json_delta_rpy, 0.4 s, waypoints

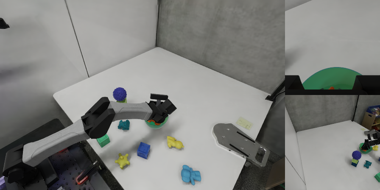R 617 -81 59, 57 63 -53, 69 -72 -11, 29. Camera 168 -418 741, 52 50 -69, 70 -71 1

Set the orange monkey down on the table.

{"arm": {"position": {"x": 2.9, "y": 0.9, "z": 0.2}, "rotation": {"roll": -0.6, "pitch": -0.2, "yaw": -0.2}, "grip": 0.41}}
